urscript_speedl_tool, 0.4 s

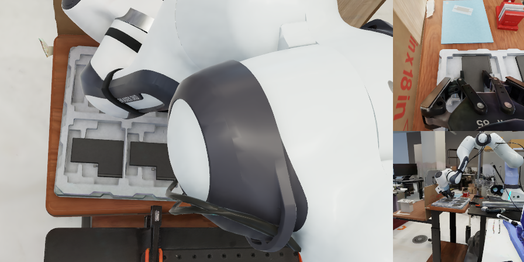R 158 833 450, 66 75 -1, 0 -1 -100, 43. Camera 851, 15 91 40, 99 -16 0

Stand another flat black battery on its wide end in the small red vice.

speedl(in_tool([0.078, 0.012, -0.058, -0.01, -0.35, 0.03]), a=5)
rq_move(246)
